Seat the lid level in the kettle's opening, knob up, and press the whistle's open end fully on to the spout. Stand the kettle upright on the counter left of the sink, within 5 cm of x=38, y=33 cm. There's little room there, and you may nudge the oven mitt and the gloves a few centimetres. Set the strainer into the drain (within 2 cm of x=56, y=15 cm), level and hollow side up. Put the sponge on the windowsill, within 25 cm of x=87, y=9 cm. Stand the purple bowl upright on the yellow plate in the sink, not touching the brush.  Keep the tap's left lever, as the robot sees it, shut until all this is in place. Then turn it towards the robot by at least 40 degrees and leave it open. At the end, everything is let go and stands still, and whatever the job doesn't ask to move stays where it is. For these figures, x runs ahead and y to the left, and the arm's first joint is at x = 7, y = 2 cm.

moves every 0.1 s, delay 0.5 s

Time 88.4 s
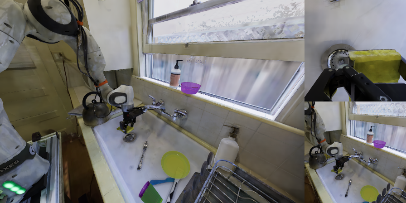C528 R456635390500598479440484422069e402478361

R513438527510526494490e491471469
R513437526510525494490
R513436526511525495490
R512435526511525495490
R512434527512525496490
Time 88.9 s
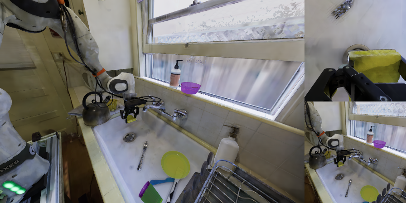C528 R461617396503598482416493447068e396469354

R512434529511525496490
R512434530511525496490
R514435533511525496490
R514436534511525496490
R515438536511525497490
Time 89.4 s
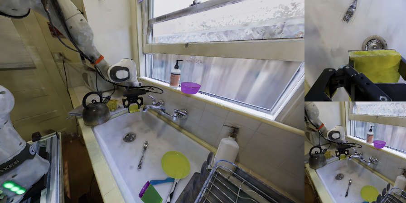C528 R467599400506599490403503474068e394461346

R516440538510525497490
R518444540509525497490
R519447542509525497490
R521453544508525497490e501505510
R523457546508525497490
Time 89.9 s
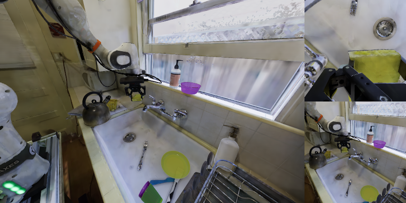C528 R474578407509600499401509512068e392456337

R527465548508526497490
R531472550508526497490
R534480554508526497490
R535485557508525497490
R537491559508525497490
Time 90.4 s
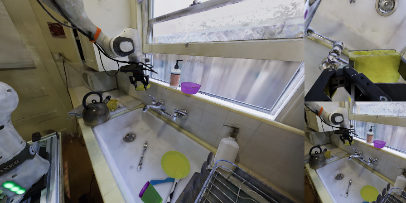C528 R481562415512599505411508545068e392455336

R536494558508523497490
R528497550506517498490
R524501547505512498490
R520502544505509499490
R517502543505507499490
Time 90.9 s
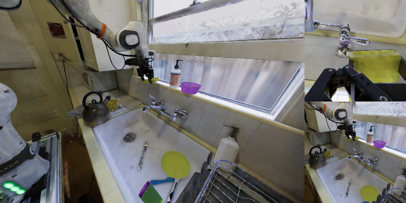C528 R491554424516598508430506572068e394459342

R514502540505505499490
R509500536504502500490
R504502533504500500490
R501502531504499500490
R499504529504498500490
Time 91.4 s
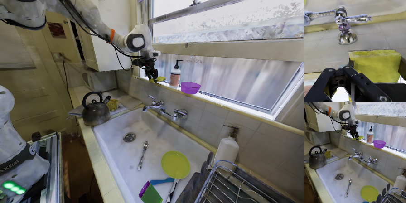C528 R502556433520598508448504586068e397467353

R498504528504498500490
R498505528504497500490
R499505529504497500490
R498502528504497499490
R498499528504497499490
